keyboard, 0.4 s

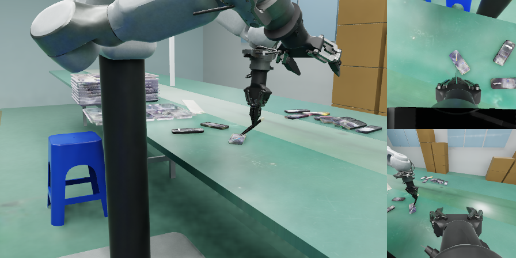R 267 60 817, 57 57 58, 73 -2 -69, 89. L 198 249 1218, -9 99 -9, -67 0 74, 7. Camera 300, 0 22 98, 100 0 0

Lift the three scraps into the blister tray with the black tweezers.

L> a2 f6 s2 x1
